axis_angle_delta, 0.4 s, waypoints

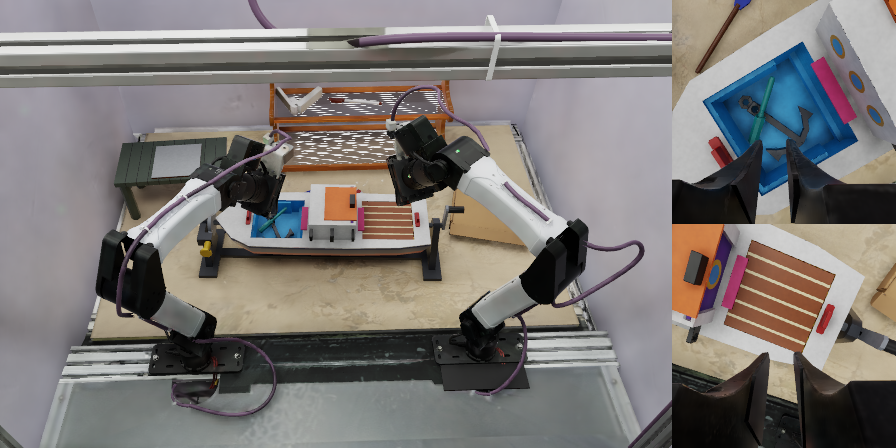R 232 -144 258, 60 23 -76, 34 -94 -2, 23. L 277 145 189, 58 -38 -72, -54 -84 0, 19. Camera -638 29 1172, 66 -2 -75, -4 -100 0

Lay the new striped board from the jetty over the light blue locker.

right position: 0.0 0.0 0.0; rotation: 0.18 0.89 0.42 0.7; gripper: 2.2
left position: 0.0 0.0 0.3; rotation: -0.60 -0.62 0.51 0.9; gripper: 1.9
